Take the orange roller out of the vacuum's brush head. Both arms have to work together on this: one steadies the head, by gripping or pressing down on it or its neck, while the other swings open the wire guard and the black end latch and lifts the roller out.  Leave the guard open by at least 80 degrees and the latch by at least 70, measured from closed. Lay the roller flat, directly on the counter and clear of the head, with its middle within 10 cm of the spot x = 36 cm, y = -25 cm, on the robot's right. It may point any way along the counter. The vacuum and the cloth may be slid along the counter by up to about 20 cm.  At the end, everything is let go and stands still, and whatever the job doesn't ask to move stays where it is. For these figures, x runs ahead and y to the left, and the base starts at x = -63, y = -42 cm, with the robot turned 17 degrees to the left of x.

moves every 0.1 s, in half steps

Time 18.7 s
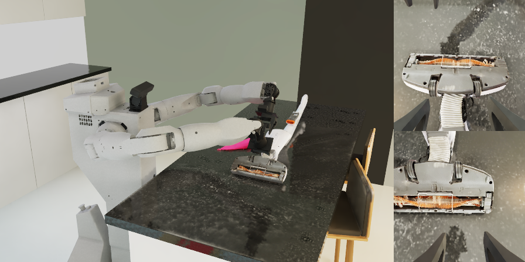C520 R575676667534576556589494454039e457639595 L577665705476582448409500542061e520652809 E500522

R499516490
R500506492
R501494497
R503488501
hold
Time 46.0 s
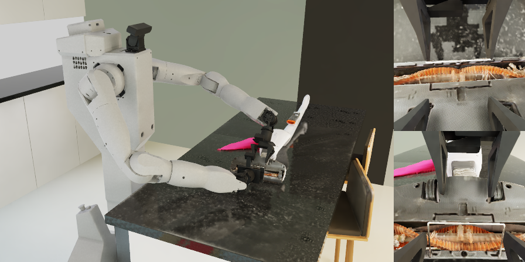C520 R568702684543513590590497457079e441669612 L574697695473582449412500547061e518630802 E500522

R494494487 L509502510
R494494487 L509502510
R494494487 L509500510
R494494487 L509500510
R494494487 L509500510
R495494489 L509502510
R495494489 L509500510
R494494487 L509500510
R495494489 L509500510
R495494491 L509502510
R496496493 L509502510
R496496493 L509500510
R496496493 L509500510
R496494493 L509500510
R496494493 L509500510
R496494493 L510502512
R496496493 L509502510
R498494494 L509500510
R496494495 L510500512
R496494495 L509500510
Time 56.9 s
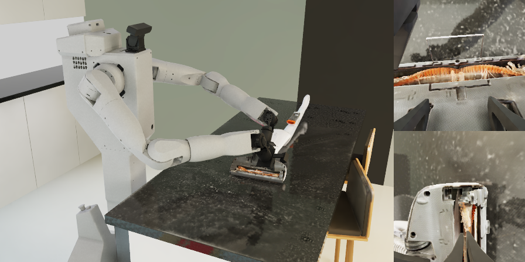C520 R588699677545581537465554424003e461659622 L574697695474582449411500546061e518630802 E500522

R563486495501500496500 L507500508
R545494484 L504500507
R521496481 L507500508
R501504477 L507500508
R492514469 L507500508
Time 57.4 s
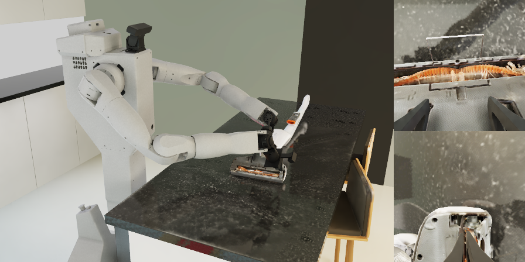C520 R595698673547580538467555424003e465655625 L574697695474582449411500546061e518630802 E500522

R490518468 L507500508
R487518473 L506500506
R488504495500498506500 L507500508
R490492516501494510500 L505500509
R482490529502492514500 L507500508
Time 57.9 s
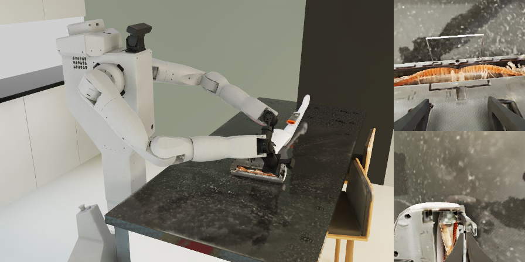C520 R591703669541583538465552422003e463656623 L574697695473582449411500546061e518630802 E500522

R477490532502490514500 L507500508
R475492527502492512500 L506500506
R481494519501494510500 L504500507
R485500513502496508500 L507500508
R490502509502496506500 L507500508
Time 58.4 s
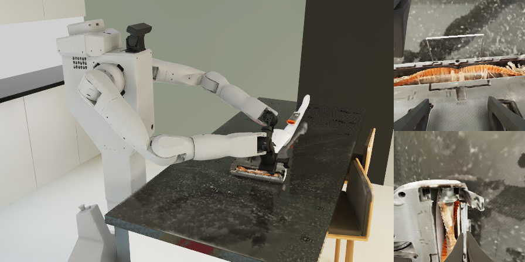C520 R585703672530587540464549421003e464656624 L574697695473582449411500546061e518630802 E500522

R492504509 L504500507
R492506507499498504500 L504500507
R491506505500498506500e505486494 L507500508
R492504507502496506500e506484492 L507500508
R499496503 L507500508
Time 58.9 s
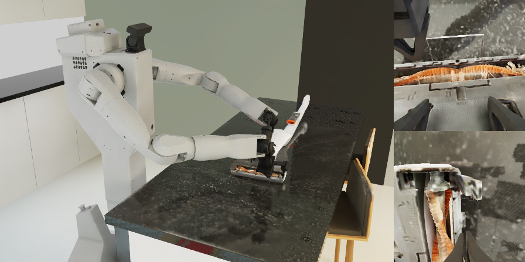C520 R582708674524589540464546419003e465655624 L574697695473582449411500546061e518630802 E500522

R505486496 L507500508
R506486498 L507500508
R504490501 L506500506
R505490503 L504500507
R506490505 L507500508
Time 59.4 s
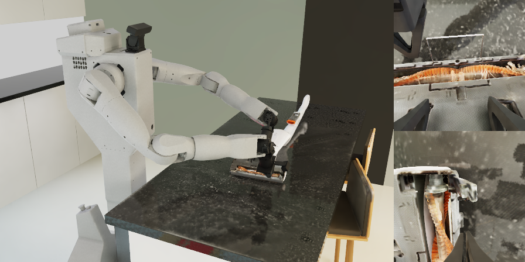C520 R582707673524588540464546419003e465654623 L574697695473582449411500546061e518630802 E500522

R503490503 L507500508
R503492501 L505500509
L505500509
L506500506
L507500508
L507500508
L507500508
L507500508
R501502504500500500514 L507500508
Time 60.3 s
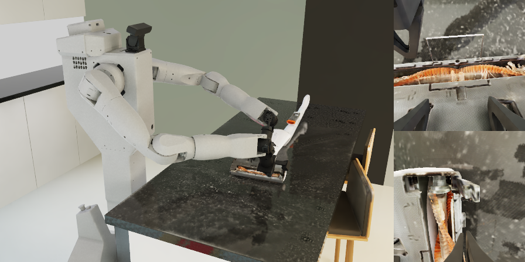C520 R583706673525588540464547419003e465654623 L574697695473582449411500546061e518630802 E500522

R504504505500498500514 L506500506
R504508507500496500508 L507500508
R505508509 L506500506
R505506511 L505500509
R503508510500496500500 L507500508
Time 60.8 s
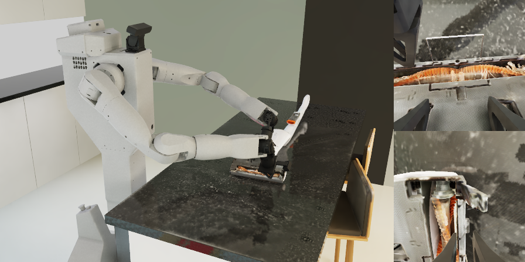C520 R584707675524587542465548420017e466654625 L574697695473582449411500546061e518630802 E500522

R503510510 L507500508
R503512510499496503500 L504500507
R504516511 L507500508
R505518515 L507500508
R503518516 L507500508
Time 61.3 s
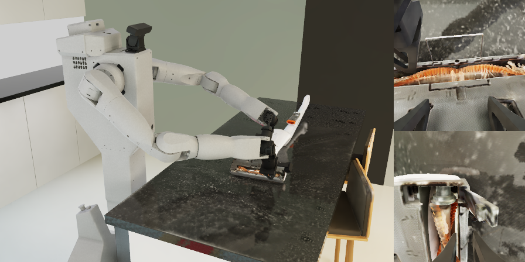C520 R586710676523588542467548419017e468654628 L574697695474582449411501546061e518630802 E500522

R500520513 L504500507
R500520515 L504500507
R498524513 L504500505
R496528514 L503498503
R494534514 L503498503
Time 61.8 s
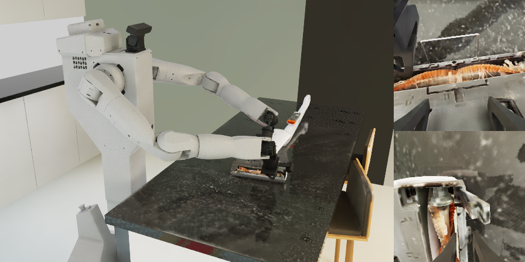C520 R587710677525587543467549419017e469654630 L574697694474582449411500546061e518630801 E500522

R492532513 L501498504
R490524514 L501498504
R494508506 L501498504
R494508506
R495508506
R495508504
R494506506
R495506506
R495506506
R495506506
R495504506
R497504503
R497504503
R497504505
R497502503
R497504503
R497504503
R497504503
R497504503
R497502503
R497502503
R497502505515500493500
R500500508530500488500
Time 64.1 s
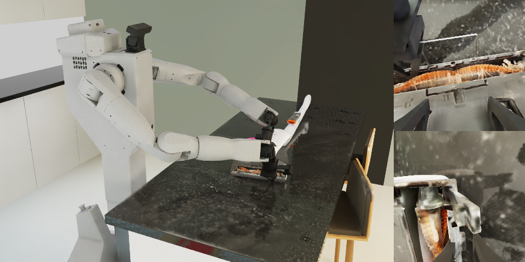C520 R587713678527584547469553421017e468655630 L574698695473582449411500546061e518630802 E500522

R497502505538500486500
R499500503538500486500
R498498501531500490500
R497498503525502494500
R498498501519500494500
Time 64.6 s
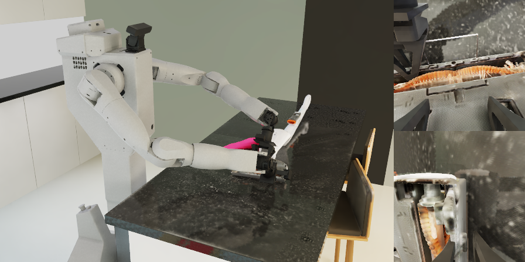C520 R588713680534567566476574437017e463659627 L574698695474582449411500546061e518630802 E500522

R499496503521500493500
R498498501516500497500
R498496501508502500500
R497498499490502507500
R496500495475502514500
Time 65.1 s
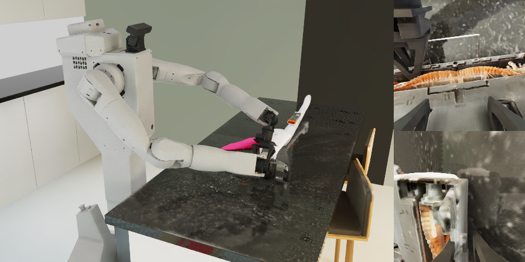C520 R587713680534566567475575439018e463660628 L575697695474582449411500546061e518630802 E500522

R498502492465500515500e521472500
R498500494462498514500e525472507
R500496487462498512500 L499498496
R500496487464500513500 L501496497
R498482480481500506500 L501496497
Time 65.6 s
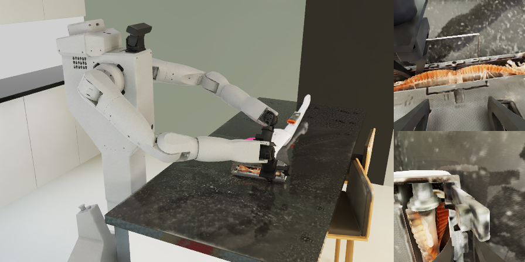C520 R586714680524586544467550420017e468655630 L574698695474582450411500546061e518630802 E500522

R496464474 L499496498
R494454466503502497500 L501496497
R499446458503502497500
R505436477507506489500
R507432496512508484500 L499496498
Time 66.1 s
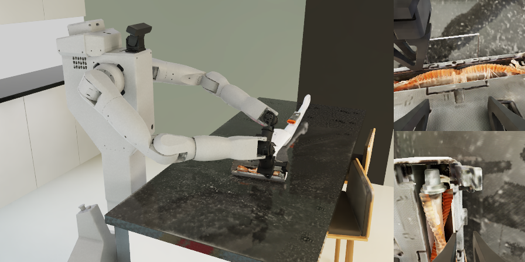C520 R583707678526585546468553421017e465655624 L574698695474582450411500546061e518630802 E500522

R485446511510506486500
R466468513506504492500
R473478506505502494500 L501496497
R476484503 L506496498
R478482505 L508496500
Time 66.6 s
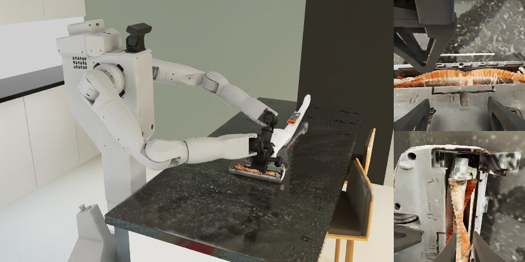C520 R577703681532582548468557424017e458659618 L573698695472582450412499548061e518630802 E500522

R477482507 L508496500
R482482508 L511496501
R486484509 L513496502
R490484507 L515496502
R494488508 L515498502
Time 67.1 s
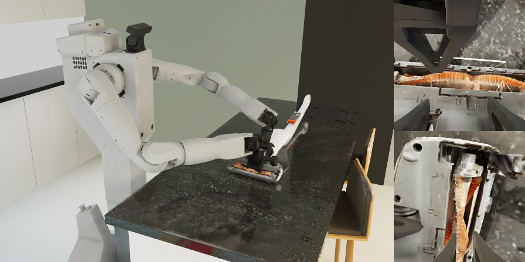C520 R573703682533582547468557424017e455660616 L572698695471581450413498549061e518630802 E500522

R497492511 L518498503499496496500
R500496513 L518496503499496496500
R498500515 L516496503499494496500
R498498513 L516498503501494496500
R497496511 L516496503
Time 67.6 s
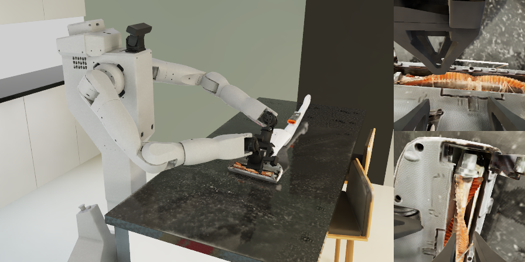C520 R573704683534582547468557424018e455660616 L572698694471581449412499548060e518630802 E500522

R497496511 L514496506
R497496511 L514496506
R497496511 L514496504
R497496511 L514496504
R497496511 L514496506
R497496509 L514496504
R497496509 L514496504
R497496509 L514496504
R497496509 L514496504
R497496509 L514496504
R497496509 L514496504
R497496509 L514496504
R499496503501500502500 L514496506
R503496495500502500500 L514496504
R500490492503508501500 L514496504
R494482487504514501500 L514496506
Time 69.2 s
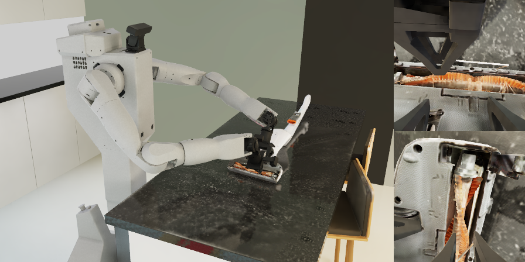C520 R573704683534581547465558426018e454661616 L572698694471581449412499548060e518630802 E500522

R479484494505514503500 L514496506
R472484498504514501500 L516496505
R470486499504510501500e466524492 L516496505
R468490498504506501500e465526494 L517496507
R471502488 L519498507
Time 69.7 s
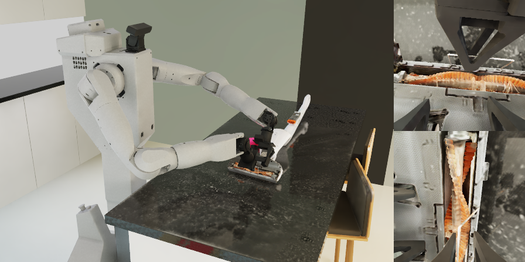C520 R564704687535579549459561432018e447666615 L574698694474582449412502547061e518630802 E500522

R482506464 L507496508
R497502444495506497500 L502496506
R502502439493508498500 L500496506
R507482450495506497500 L495486506501502504500
R510466457494506495500e492494488 L491474505501504504500
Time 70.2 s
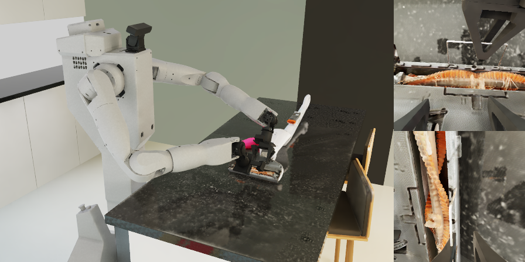C520 R560707684535580549458560432018e442668612 L574698694474582449412501547061e518630802 E500522

R511450461494506495500e494490487 L489470512501508502500
R508448466497504497500 L492470515498510501500
R508460466497504497500 L497470509498508501500
R513468475497506497500 L500470506
R515474483497506497500 L499472504497504499500
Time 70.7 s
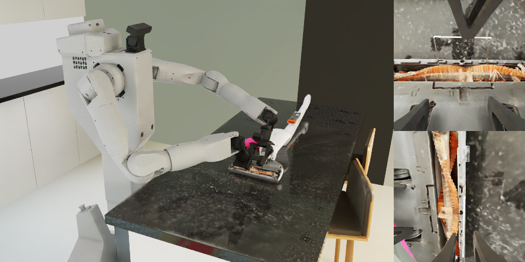C520 R559700682535580549459560432018e442669612 L572697698471583452414499551061e518629804 E500522

R515476489497504497500 L500472506496506499500
R517472488497504497500 L499474504496506499500
R520468485497504497500 L501474504
R520468485497506497500 L501472504497504499500
R519470488497506497500 L501474504
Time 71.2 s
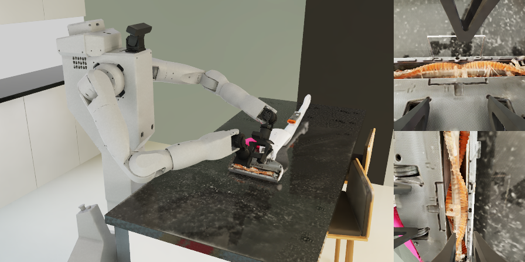C520 R560698685535580549459560432018e443669614 L571696700470582452416500553061e517629805 E500522

R517474480497506497500 L501474502e499498503
R516480476 L501476497
R515480474 L501482496
R515480474 L500480492
R515482474496504499500 L500480492
R515482474 L500480492
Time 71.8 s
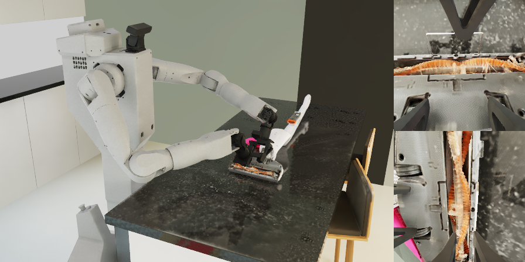C520 R560697685536580549459560432018e443669614 L572695701470583453416500554061e517629806 E500522

R512484479 L500482494
R508490485 L500488494
R503494489 L501490496
R502498493 L501490496
R501496496 L501492496
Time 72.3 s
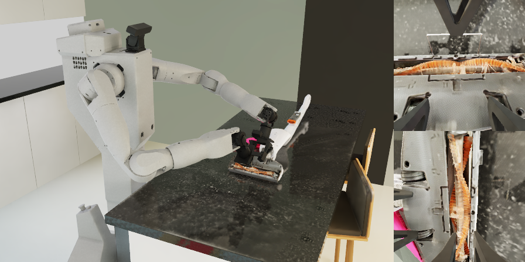C520 R561696684537580548459560432018e444668614 L572695701470583452416500554061e517629806 E500522

R502496499 L499494496
L499498496
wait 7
R511498509497498499500 L499502498
R522498518495496497500 L501506496500496500500
R525506526497496497500 L501510496
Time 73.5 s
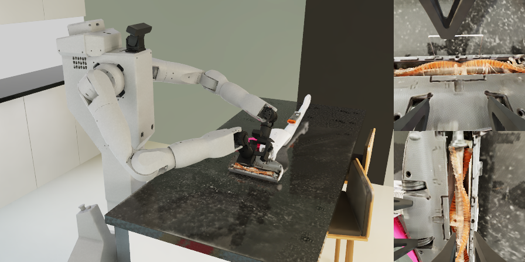C520 R565696683538581545459559430018e446668615 L572694701470582452415500553061e517629806 E500522

R516514531 L499510498
R507516521e511494507 L499510498
R502520512e507494502 L499508498
R502518506 L499508498
R508510504 L497508499
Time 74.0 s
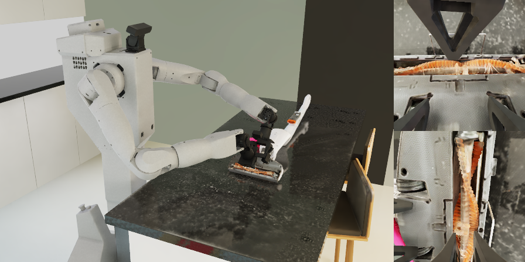C520 R566701687537581546461559429018e448668617 L572695701470582452415500553061e517629806 E500522

R506506505 L499506498
R503506510 L499508498
R502508512 L500510500
R502512512 L498510501
R499512511 L498510501
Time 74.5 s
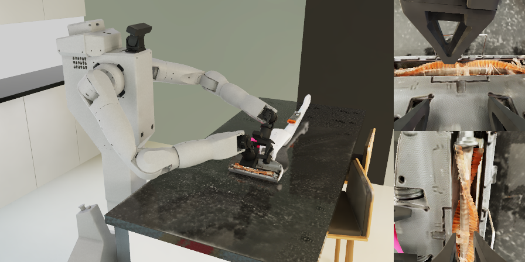C520 R568702687538580546460559430018e449668619 L572696700470582451415501553061e517630806 E500522

R497508509 L498510501
R498502507 L498508501
R497502505 L498508501
R497500505 L498508501
R497500505 L498508501
R499500504 L499506503
L499506504
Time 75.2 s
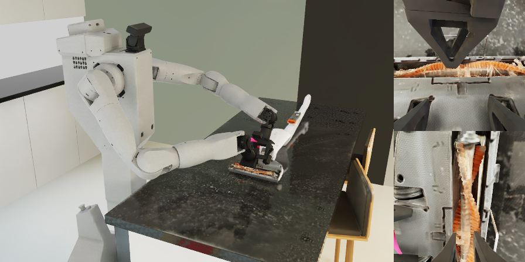C520 R568702688538580546461559430018e449668619 L572696700470582451415501553061e517630805 E500522

L499504504
L499504503
L499504503
L499504503
L499504503
L499502503
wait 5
R501502502500500500513 L499504503
R501506504500500500513 L501504504
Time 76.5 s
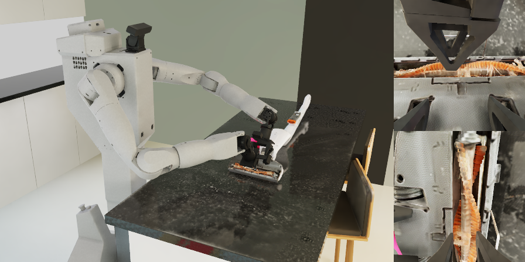C520 R568703688538580546461559430026e449668619 L572696700470582451415501553061e517630805 E500522

R500510506498500501507 L501506504
R499512509 L502506506
R501512510 L501506504
R503512510 L499506504
R503512510 L500506506
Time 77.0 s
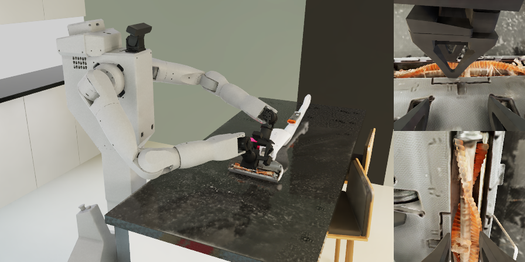C520 R569705690538581545461559429030e450669621 L572696700470582451415501553061e517630805 E500522

R503512510 L500506506
R501512510 L499506504
R502512512e500512519 L499506504
R499508511e497510518 L499506504
R497508511 L499506504
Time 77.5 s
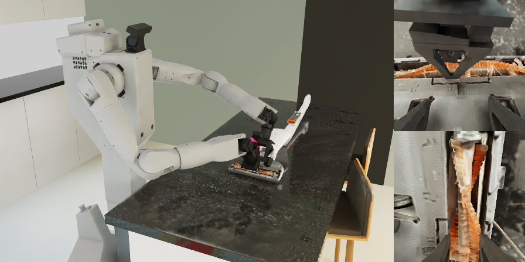C520 R570707690538581545461558429030e450670623 L572696700471582451415501553061e517630805 E500522

R497504509 L499506504
R497504509 L499504504
R497504509 L499504504
R497504509 L499506504
R497504509 L499506504
R497504509 L499504504
R497504509 L499506504
R497504509 L499506504
R497504509 L499506504
R496504508 L499504504
R497504509 L499504504
R497504509503500501471 L499506504
R497504509503500501471 L499506504
R495504506501498502474 L499504504
